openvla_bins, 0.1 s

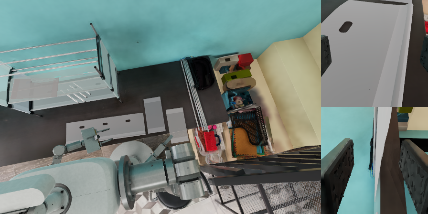R 81 234 1239, 67 -71 20, 1 28 96, 36. L -375 201 1168, 84 -24 49, 40 88 -25, 70. Camera 1260, 0 -27 -96

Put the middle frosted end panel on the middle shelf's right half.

128 127 127 128 128 128 0 128 128 128 128 128 128 190
